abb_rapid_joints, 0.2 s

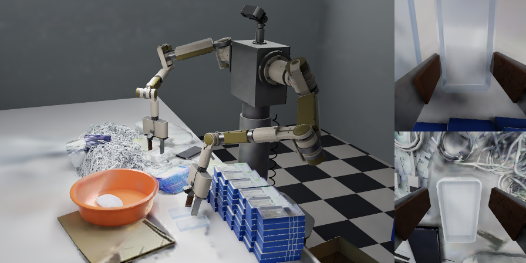R joints -17 66 -79 76 80 22, 471 -191 61, 0 0 -100, 55 -83 0, 74. L joints 31 36 -108 -50 65 -63, 471 367 22, 26 0 -97, 0 -100 0, 62. Camera 948 1738 883, -32 -88 -34, -94 34 0
T_ROB_R: MoveAbsJ [-17.5,65.5,-78.9,75.8,79.9,21.8], vmax, fine, tool0;
T_ROB_R: g_MoveTo 74.2;
T_ROB_L: MoveAbsJ [31.0,36.1,-108.1,-50.2,65.2,-63.4], vmax, fine, tool0;
T_ROB_L: g_MoveTo 62.4;

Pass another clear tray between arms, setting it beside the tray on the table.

T_ROB_R: g_MoveTo 73.1;
T_ROB_L: g_MoveTo 74.1;
